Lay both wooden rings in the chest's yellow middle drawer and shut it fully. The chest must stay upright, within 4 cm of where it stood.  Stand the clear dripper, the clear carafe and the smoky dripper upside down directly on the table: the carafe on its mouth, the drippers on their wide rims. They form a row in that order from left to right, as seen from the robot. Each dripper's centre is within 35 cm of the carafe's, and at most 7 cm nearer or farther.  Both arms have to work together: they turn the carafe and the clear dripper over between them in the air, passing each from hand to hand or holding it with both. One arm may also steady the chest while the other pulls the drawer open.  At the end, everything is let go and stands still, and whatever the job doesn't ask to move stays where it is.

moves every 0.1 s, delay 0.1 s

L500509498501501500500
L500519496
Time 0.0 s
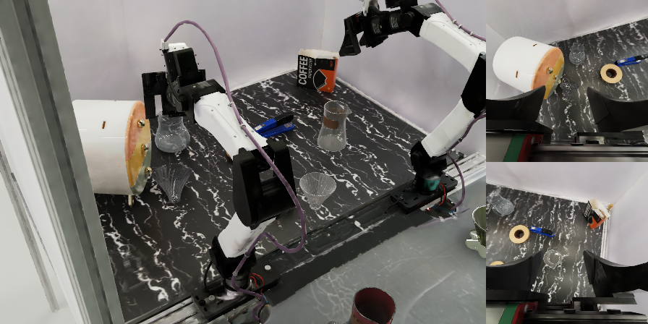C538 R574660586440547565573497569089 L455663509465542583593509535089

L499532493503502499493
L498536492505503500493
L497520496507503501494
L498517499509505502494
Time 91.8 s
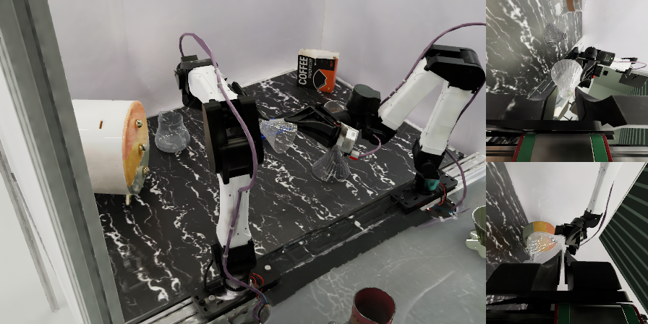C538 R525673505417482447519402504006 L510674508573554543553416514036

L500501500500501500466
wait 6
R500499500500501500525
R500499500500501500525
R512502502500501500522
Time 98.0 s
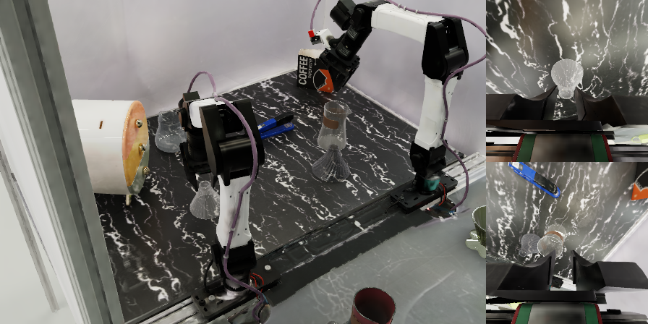C538 R568692584465591522555501584033 L473717500495595531596496527035

R507513488491501496500 L494506495498500505490
R506513488491501496500 L494506495498500505490
R506513489492501496500 L495505495498500504490
R505510490493501497500 L496503497
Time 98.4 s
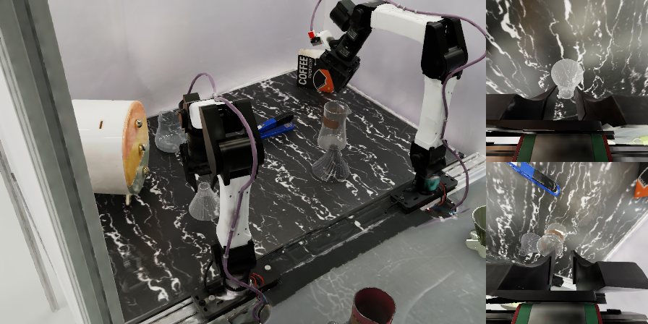C538 R569693583467592520555502583033 L473718499493595530596498527035

R503506492495500498500 L498502498
R501502495 L499501499
R499500498
R498499500
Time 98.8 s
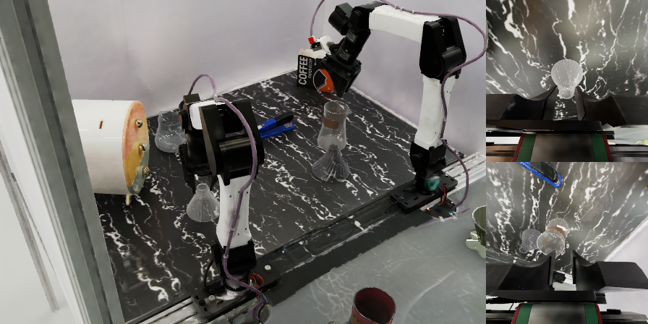C538 R571695581470594515556504583033 L472718499491595530596501527035

R498499500
R498499501
R498498501
R499499501
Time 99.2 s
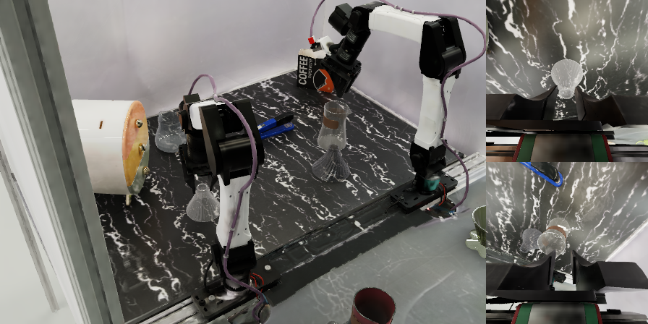C538 R571696581470594515556505583033 L472718499491595530596501527035

R499499502
R499498502
R499499502
R499498502
R499499502
R499499502
R499498502
R499498501
R499498501
R499507501 L500501499500500500526
R499516501 L500500499500500500526
R499527500 L500500499500500500525
R501535497
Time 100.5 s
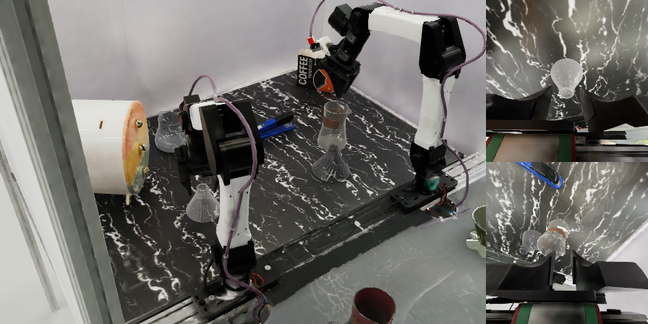C538 R570697581469594515556505583033 L472719498491595529596501527058

R500533498501500501500 L500498501
R498529500503500502500 L500498501
R497517502503500502500 L500498501
R497508502503500502500 L499498501
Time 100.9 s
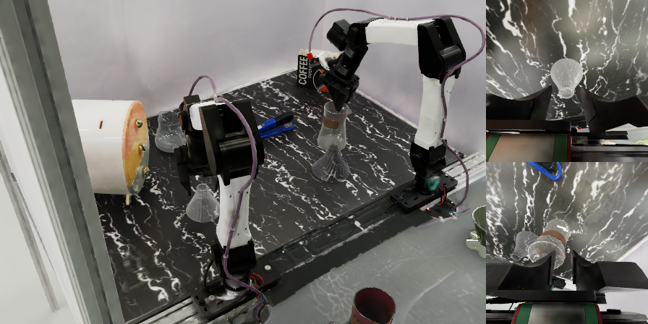C538 R571708580470595513556506583033 L472719498491595529596501527060

R497500502503500502500 L499498501
hold
R500501497501500500467 L500498501
R501501496500500500467
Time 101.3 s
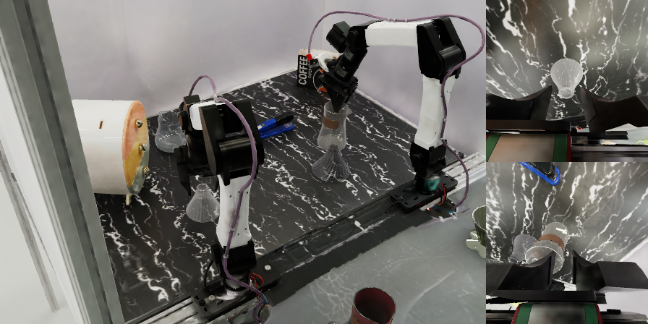C538 R570709581469594515555505583028 L472719498491595529596501527060

R502501496500501500478
R503500497500501500495
R503500497500501499495
R502500497500501499495
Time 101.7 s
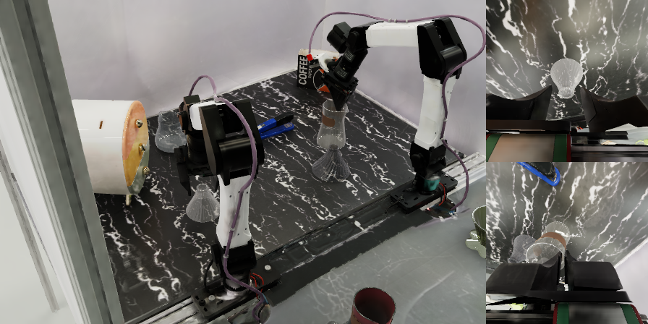C538 R570709581468593516556505583006 L472719498491595529596501527060

R502500498
R502500498
R502499499
R502499499
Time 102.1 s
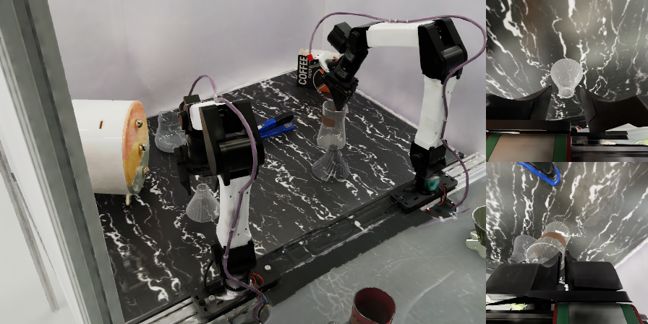C538 R570709581468593516556505583006 L472718498491595529596501527060

R502486499 L500489499
R502472499 L501479497
R499458497504498503495 L502469497
R493446499509497508495 L503463497501500499500
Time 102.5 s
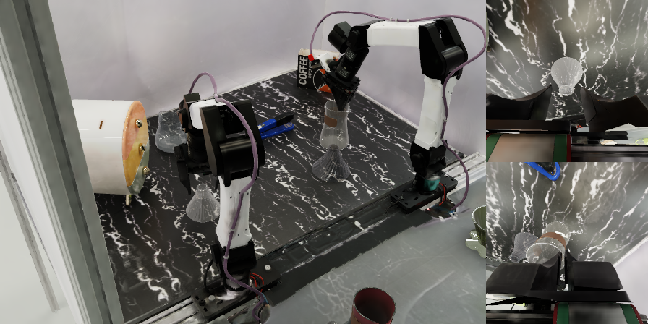C538 R571707580470594515557505582006 L472716498491595530596501527060

R488450498515496513495 L509466501501500495500
R485456495519494517495 L515472503500500490500
R480464495522493519495 L526477511502499484500
R478472495523492520495 L534479518503499478500
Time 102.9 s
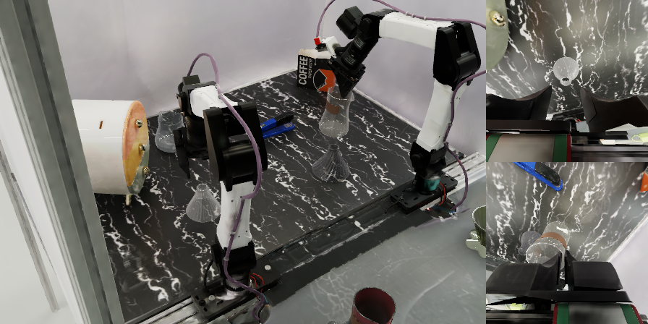C538 R572695577462589525555500583006 L473704500492594534597498526060

R474474500523492521495 L539481523504498474507
R471471505524493522495 L542482527504498472507
R472472509520494520495 L536488521503498476506
R471469509521493520495 L537486522503498476500
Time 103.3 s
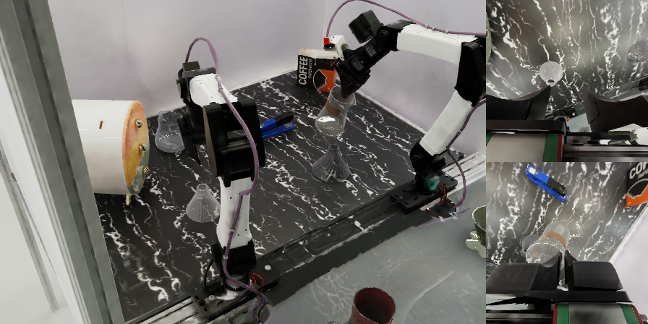C538 R570691573450578537552492585006 L481697507508591540594480526066

R471467508522493521495 L538483524504498475500
R473470507520493519495 L532484523503499477500
R473465505521493520495 L534483525504499476506
R472460506523493522495 L535481527505499475506
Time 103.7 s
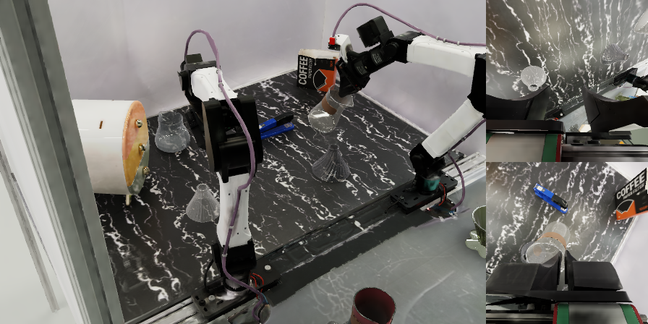C538 R568689571440567545550487586006 L489692512523586545589462525067

R474464506521494520495 L532484524504499478505
R474461504522493521495 L533480528506499477500
R474457505524493522495 L534477531507499475500
R475459506522494520495 L529480528506499478500
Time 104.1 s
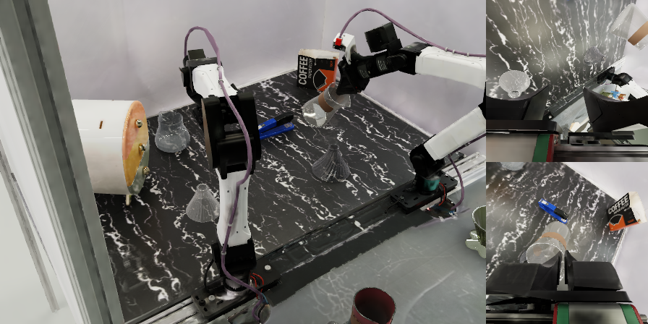C538 R565686570432553550548481586006 L497688518537579549581447525072

R475456503523494521495 L532478531507499477506
R475452503525494523495 L533475532508499475506
R478455504523495521495 L529478529507500478505
R480452503525495522495 L531476531508500477500
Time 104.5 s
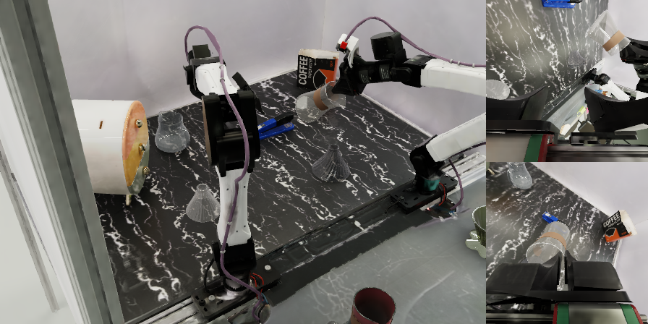C538 R562683567424538552547476585006 L504682524549568554570432522077

R479447503527495523495 L532475532508500475500
R481450503525496521495 L528479528507500478500
R482447500527495523495 L530479529506501477506
R483442500529496525495 L531480529506501476506
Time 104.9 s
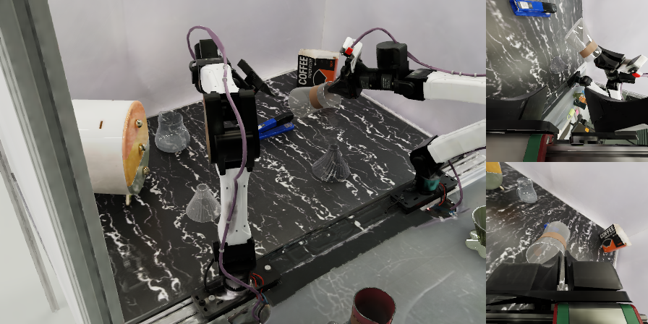C538 R558681566418522552546471584006 L512675532558554560557420517078

R483440497531496527495 L533479531506501474507
R484437495532496527495 L534479531506501474500
R486434495532496528495 L532477531507501475505
R489434496531497527495 L528477529507501477500
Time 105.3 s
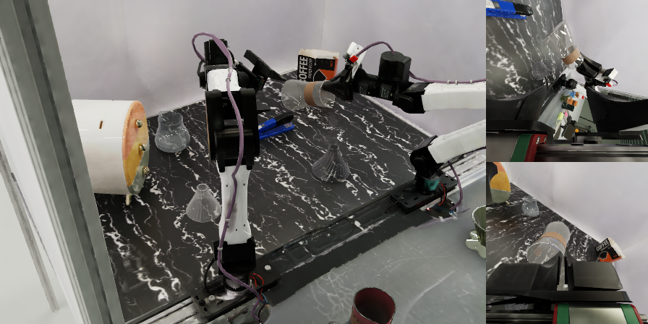C538 R554677564413502550546464581006 L521669539567538564540409513085

R493439497526498524495 L521482522506501481500
R495444496523498521495 L518488518504502486500
R498449495520499518495 L516493516503502490500
R499453494518499517495 L516498515502502492500
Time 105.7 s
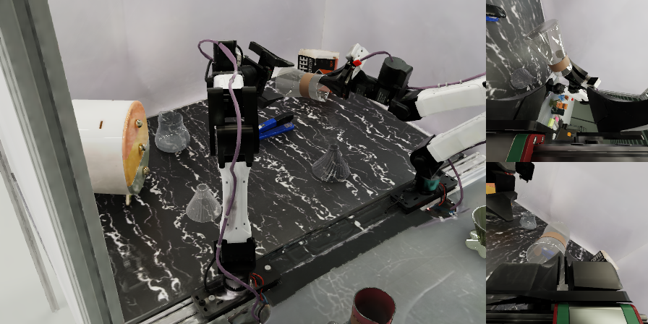C538 R552672564413484547549459577006 L527664546571524567525404508087

R499457493517498515495 L515501514502502494500
R499462495515499514495 L511500514502501495500
R499465495514499512495 L508499514502500496500
R499466494513499512495 L507499514502500496500
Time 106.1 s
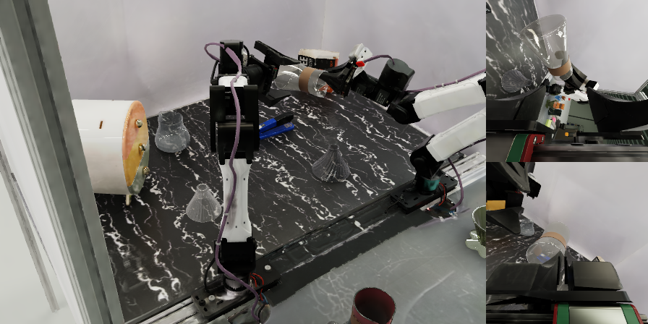C538 R551668563414476545551457574006 L531664548573520565521402507087

R500466494513499511495 L508499514502500497500
R500467494512499511495 L508497514503500497500
R501469495511499510495 L506497513503499498500
R500471495511499510495 L503497511503499498500
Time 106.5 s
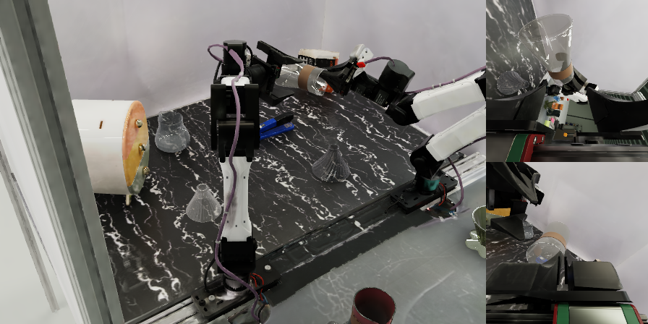C538 R550666563415472544552456573006 L533664550574519565519402507087

R501473495510499509495 L501498510
R501474496510499508495 L500499509
R501474495509499508495 L500500508
R501474495509499508495 L500500508
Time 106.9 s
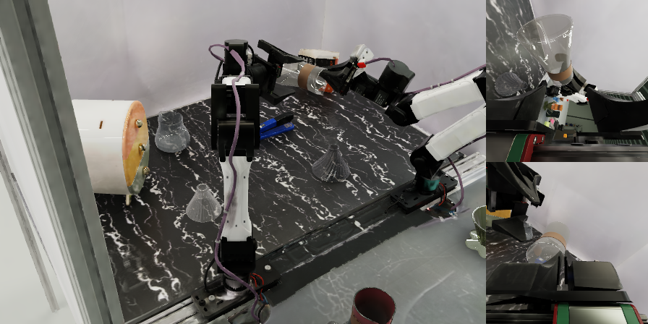C538 R550665563415470543553455572006 L534663550573518566518402506087

R501476496507500507495 L500500507
R501479497506500506495 L501499505
R502482498504500505495 L501498502
R502486499503500504495 L500498500
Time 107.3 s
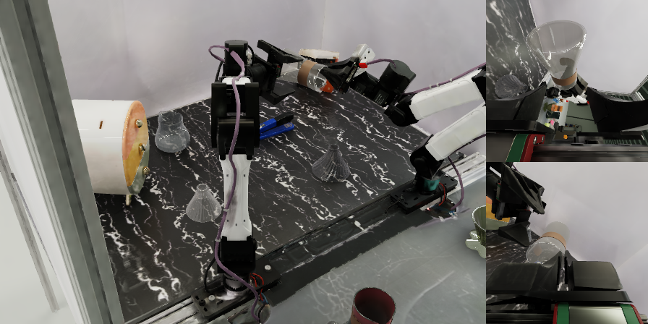C538 R550662562416465541554454570006 L534664552573516566517402505087

R501490500502500503495
R501492501
R500495501
R500498501
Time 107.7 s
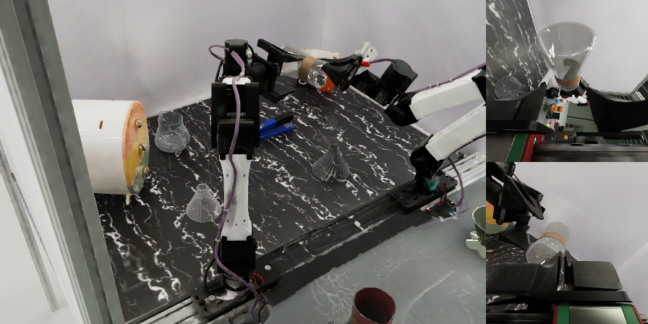C538 R551659562417461540555454569006 L534663552573516566517402505087

R500502502
R500503501
R500503501
R500503501
R500503501
R500503501
R500503501
R500503501
R499503501
R499503500
R499502500
R500502500
hold
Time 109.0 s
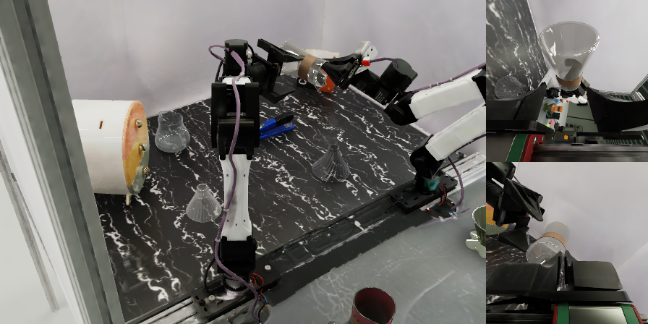C538 R551659562417461540555454569006 L534663552573516566517402505087

hold
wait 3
L505500503499501500500
L508500505
L511499507498501499500
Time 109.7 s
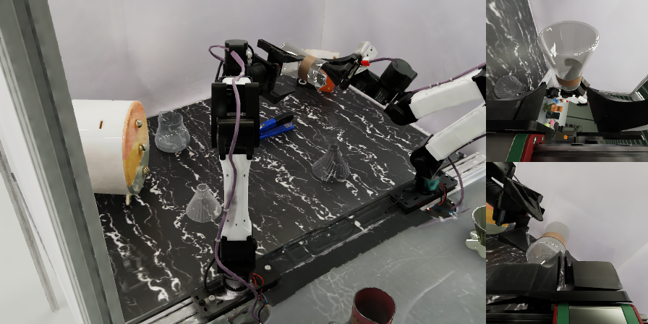C538 R550659562417461540555454569006 L534664552573516566517402505087

L511500510
L509502512497500499500
L507504512496500498500
L506504512496499498500
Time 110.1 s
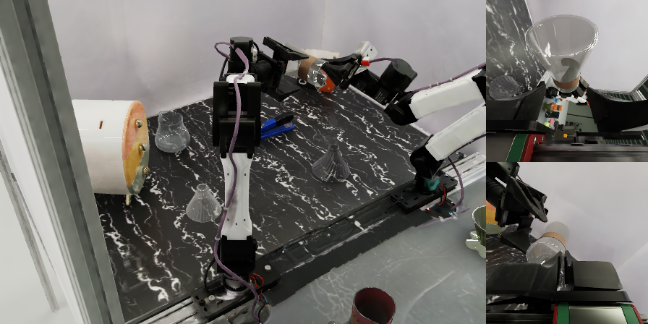C538 R550659562417461540555454569006 L538663553575516564517402505087

L506503511497499498500
L504502509497499499500
L502502508
L500502507
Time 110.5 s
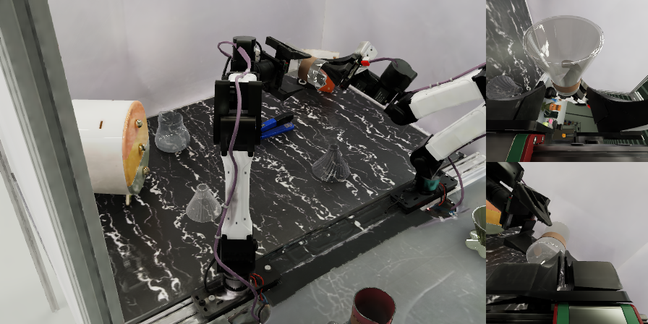C538 R550659562417461540555454569006 L539663555576517563516402507087

L500502506
L500503506
L500502506
L500502506
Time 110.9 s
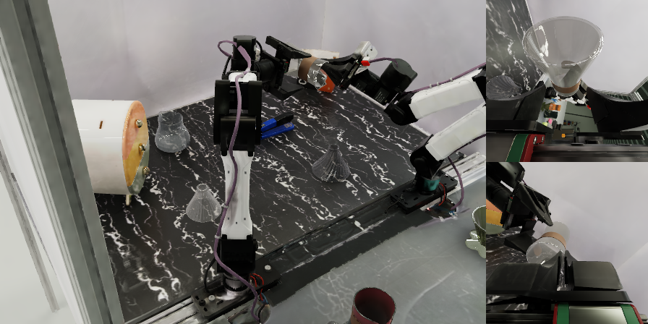C538 R550659562417461540555454569006 L540663555576517563516402507087

L500502504
hold
hold
hold
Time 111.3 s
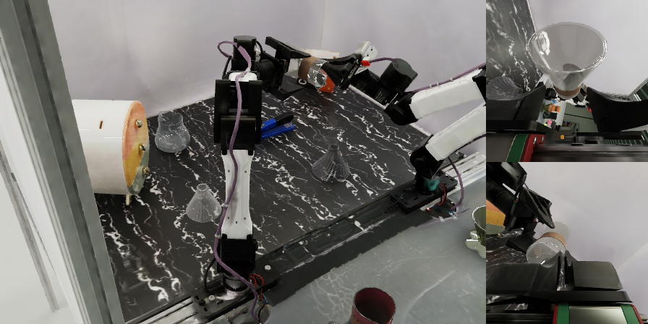C538 R551659562417461540555454569006 L539664556575518564516402509087

hold
L504500503
L509501506
L511502509
L511503510
L508503509
